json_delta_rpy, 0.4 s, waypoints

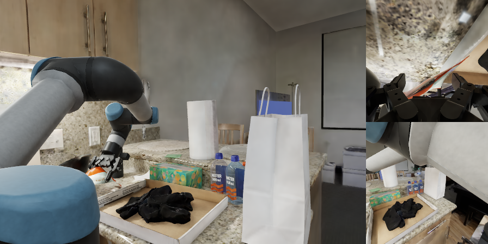R 396 559 91, -65 -22 -73, 31 -95 1, 76. Camera -86 -268 366, 78 62 -6, 62 -78 -3

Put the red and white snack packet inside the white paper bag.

{"arm": {"position": {"x": -2.2, "y": 4.6, "z": -37.7}, "rotation": {"roll": 0.3, "pitch": -0.3, "yaw": -0.1}}}
